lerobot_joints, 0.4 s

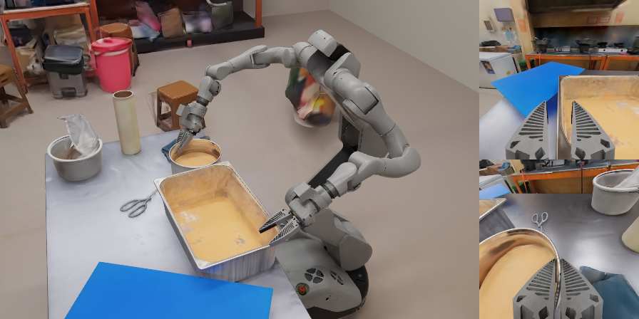R joints -43 -73 -14 -113 87 -47 -9, 567 -270 93, 59 32 -74, 34 -93 -14, 9. L joints 91 19 -50 -143 -44 51 -8, 447 483 196, 90 9 -43, 9 -100 0, 59. Camera 918 1476 1248, -29 -77 -56, -94 35 0
{"right_j1.pos": -42.9, "right_j2.pos": -73.5, "right_j3.pos": -13.8, "right_j4.pos": -113.3, "right_j5.pos": 86.9, "right_j6.pos": -47.4, "right_j7.pos": -8.9, "right_grip.pos": 7, "left_j1.pos": 91.1, "left_j2.pos": 19.2, "left_j3.pos": -50.4, "left_j4.pos": -143.3, "left_j5.pos": -43.7, "left_j6.pos": 51.3, "left_j7.pos": -7.7, "left_grip.pos": 49}

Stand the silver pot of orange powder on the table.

{"right_j1.pos": -42.9, "right_j2.pos": -73.4, "right_j3.pos": -14.0, "right_j4.pos": -113.3, "right_j5.pos": 86.7, "right_j6.pos": -47.5, "right_j7.pos": -9.1, "right_grip.pos": 39, "left_j1.pos": 91.1, "left_j2.pos": 19.2, "left_j3.pos": -50.4, "left_j4.pos": -143.3, "left_j5.pos": -43.7, "left_j6.pos": 51.3, "left_j7.pos": -7.7, "left_grip.pos": 50}
